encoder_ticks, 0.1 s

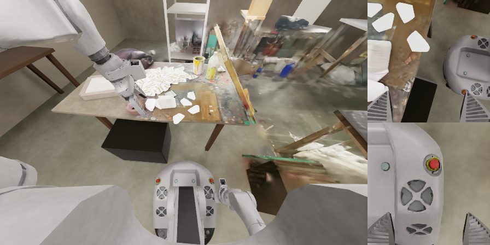R joints -95 0 0 -101 0 -54 0, 42 -229 -331, 3 0 -100, -1 -100 0, 119. L joints -34 80 74 -138 -27 69 -71, 421 215 224, 10 -23 -97, -98 -20 -5, 119. Base. Head 0 55. Camera 52 24 609, 57 -1 -82, -1 -100 1
966,2049,2050,902,2051,1438,2049,119,1662,2958,2888,473,1745,2834,1238,119,0,0,2048,2048,2676

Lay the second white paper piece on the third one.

966,2050,2051,902,2050,1438,2049,119,1662,2958,2887,472,1745,2834,1238,119,9,-4,2050,2048,2675
